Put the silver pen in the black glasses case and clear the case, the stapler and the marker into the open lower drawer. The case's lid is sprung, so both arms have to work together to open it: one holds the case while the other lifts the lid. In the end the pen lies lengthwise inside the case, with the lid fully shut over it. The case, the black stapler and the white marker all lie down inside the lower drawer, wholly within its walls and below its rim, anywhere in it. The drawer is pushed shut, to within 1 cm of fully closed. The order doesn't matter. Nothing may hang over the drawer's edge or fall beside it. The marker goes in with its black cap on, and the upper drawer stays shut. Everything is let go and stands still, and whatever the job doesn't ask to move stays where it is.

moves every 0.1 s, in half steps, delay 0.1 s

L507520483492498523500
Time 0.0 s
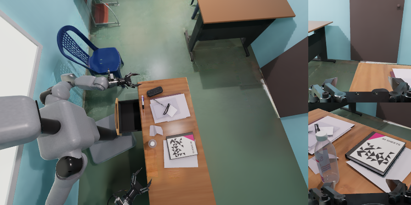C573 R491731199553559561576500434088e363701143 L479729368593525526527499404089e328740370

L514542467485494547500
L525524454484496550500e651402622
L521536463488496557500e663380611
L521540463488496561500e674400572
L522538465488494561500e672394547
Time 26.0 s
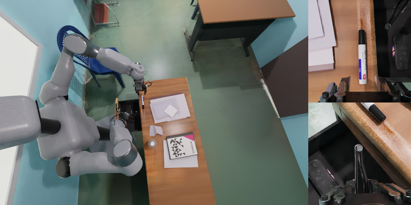C573 R455782298519591538588502453022e477643230 L477756340501598481400500491043e401638373

R502498504
R502498504
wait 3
R498556501 L501536477500500500493
R496612500 L500570454500500500493
R492642489e538644532 L492582447499500503495
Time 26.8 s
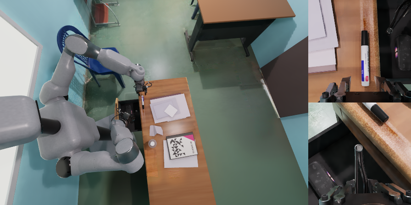C573 R456788300519590539588502453022e479649232 L479760338503598482400501490039e402639373

R496638493e530650509 L493572458
R497636495499504503490 L496552477
R499632498 L497540486e511532508
R501620497e496614505 L499522494e505524509
R504608498e493606495 L500512496
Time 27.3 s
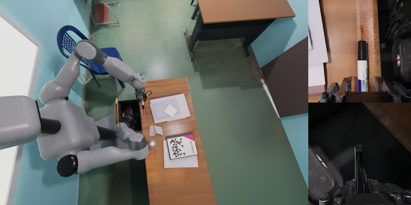C573 R454823299518590538588502453022e483681239 L477775331501598481400499491037e409647372

R505574497 L503504501499500498471
R503544501 L501502502500500500471
R501520502 L499494503500500500481
R500510500 L498486501500500500492
R498496501500500500516 L485466501501500497492
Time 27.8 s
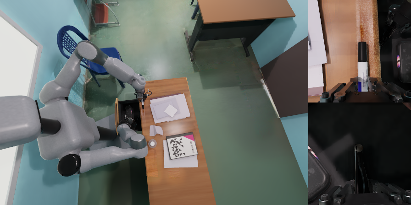C573 R455837299519591538588502452022e482695239 L477775331501598481400499490016e408648373

R498486501500500500516 L470450500502500495492
R496448502500500500513 L435464494502498487490
R497414499 L404488487502498483490
R496388493e517418452 L386532483500500484490e413508557
R493378483e513412436 L395560482500500484490e432530551
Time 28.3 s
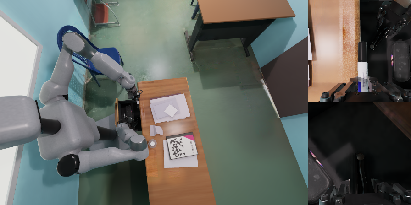C573 R455824299520590538588501452037e483686236 L465769330513598483401511488016e395643380

R492372477497500504500 L421596484500498491490
R490372474494500506500 L448620488500500496490
R500376470494500506500 L473634497
R506378469496498505500e480404409 L483640498
R523380467496500505500e467408393 L494638501
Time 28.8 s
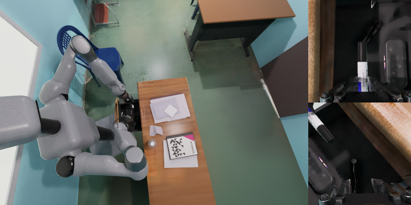C573 R456793292517593534588501452037e483660218 L452795328521596483403519488016e394658387

R535382467494500506500 L494638501
R543388470495500503540 L495634503
R545394473496502502540 L493632504
R530428479496502502538 L493608504
R519458489498500501519 L495588503
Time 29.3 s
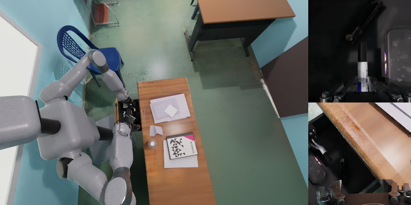C573 R465765283514595529588502452074e472640194 L452828328521596483403519488016e405681383

R503486494499500503509 L500552504
R501496497 L499528503
R496502497e493482513 L501512502501500497515
R496502497e493478517 L500506500502500499515
L497502499500500500512
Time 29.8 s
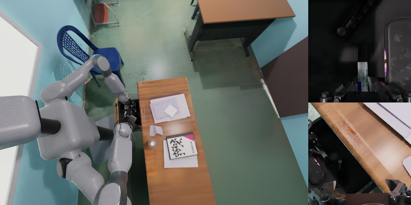C573 R467762283513595528588502453087e469636191 L452838328521596484403519487022e408689381

L500502500
hold
hold
hold
hold
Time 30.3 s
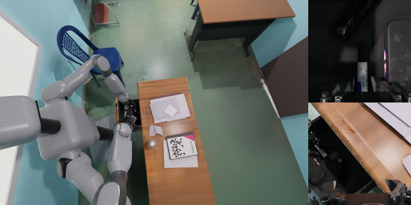C573 R467762282513595528588502452087e468635192 L452838328521596483403519487029e408689381

hold
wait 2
L496454497
L494410497496500502500
L477390483492502502500
L459396475490502503500
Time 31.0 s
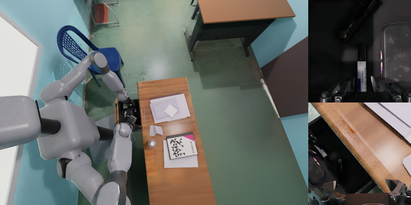C573 R467762282513595528588502452087e468635192 L450827328520596482402518487029e404682384

L429408461488502507471
L423412460488502507471
L405430463488502507481
L397444470487502505500e415472533
L382464476486502508500e407486535
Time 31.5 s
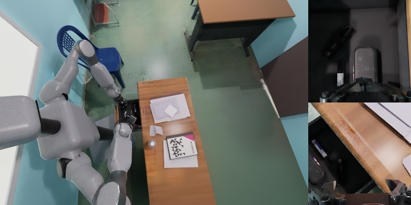C573 R467762282513595528588502452087e468635192 L432806321515595472402512487000e389667391

L378474478486502508500
L378494480488500507500
L383508482489500506500
L411542487494500506500
L441570491
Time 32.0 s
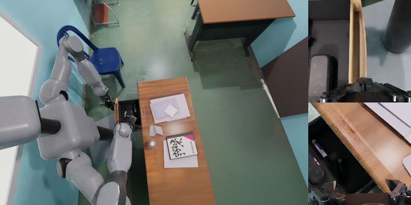C573 R467762282513595528588502452087e468635192 L402806316511592462401506487000e371668397

L482570496e525560500
L513556500e530550497
L556528506500500496500
L570510507503500494500
L593500511508500489500
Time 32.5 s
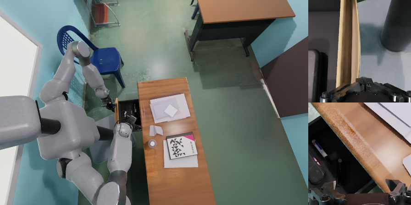C573 R467762282513595528588502452087e468635192 L403817316510592462401505487000e376677397

L617498514508500482500
L624496514509498479500
L622496515510498481500
L621496513510500481500
L621496513510498481500e532518487
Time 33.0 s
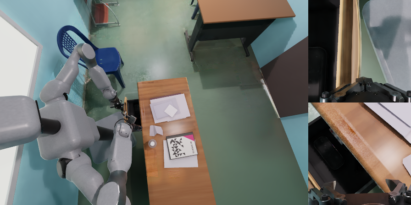C573 R467762282513595528588502452087e468635192 L428818319521593470403518487000e385679394

L621496513508498482500e531520485
L620494512508498482500
L613494511509498484500
L606494510507498485500
L583494507503500489500
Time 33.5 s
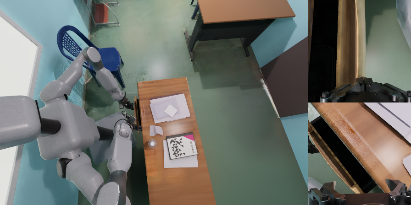C573 R467762282513595528588502452087e468635192 L454818322534591477406532488000e394683390

L565492506502500495500
L543494504
L536494503
L523492501
L516492500
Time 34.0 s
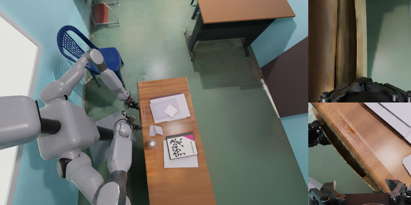C573 R467762282513595528588502452087e468635192 L465818324536591479407534488000e399683387

L511494499
L511494499
L511494499
L511494499
L511494499
L509494500
L506496499
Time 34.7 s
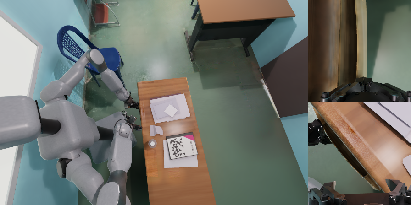C573 R467762282513595528588502452087e468635192 L466818324537591479407535488000e399683387

hold
hold
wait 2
L465488499
L429474495
L407462496
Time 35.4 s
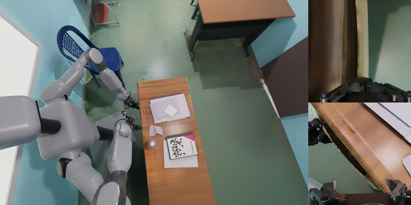C573 R467762282513595528588502452087e468635192 L464815324539590479408537488000e397682388

L407452496
L427448499499500503540
L434454500499500503540
L455474497499502503540
L471492497499500503540
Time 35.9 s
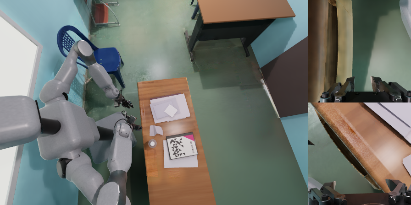C573 R467762282513595528588502452087e468635192 L448803324539590479408537488034e384673394

L481502499501500502540e505488497
L484506500499500503535e509490495
L486506499500502504520
L488506502500500504508
L487508500
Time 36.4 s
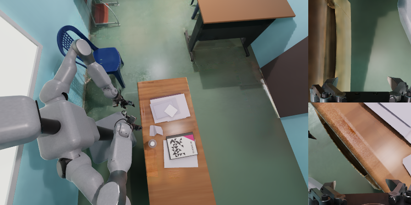C573 R467762282513595528588502452087e468635192 L447801324539590479408537488087e384671394

L487508500
L488506500
L493504499
L496502500
hold
